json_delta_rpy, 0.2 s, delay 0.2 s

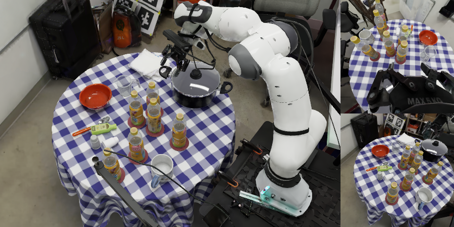R 640 -95 235, 15 63 -76, 98 -21 2, 84. Camera -29 715 1276, 38 -48 -79, -78 -63 0

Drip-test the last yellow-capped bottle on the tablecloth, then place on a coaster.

{"arm": {"position": {"x": -0.5, "y": 0.3, "z": -0.1}}}
